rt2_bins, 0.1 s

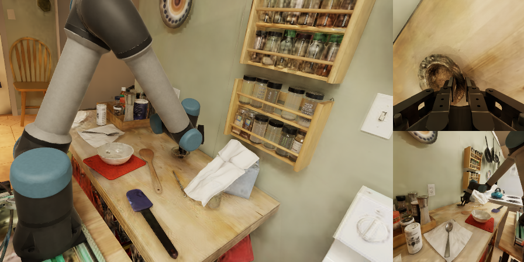R 564 131 32, 25 29 -92, -59 -71 -38, 16. Camera -90 -532 534, 69 62 -38, 71 -68 17

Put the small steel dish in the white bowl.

0 128 128 129 128 127 128 254
